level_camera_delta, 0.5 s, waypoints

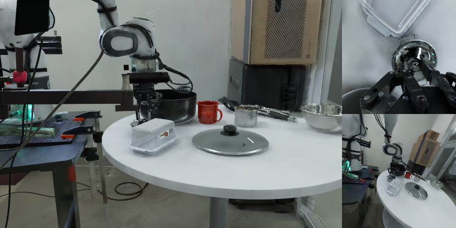R -97 287 1070, -1 100 0, -99 -1 -15, 28. Camera 346, 0 25 97, 100 0 0

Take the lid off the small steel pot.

R490483493500500500472
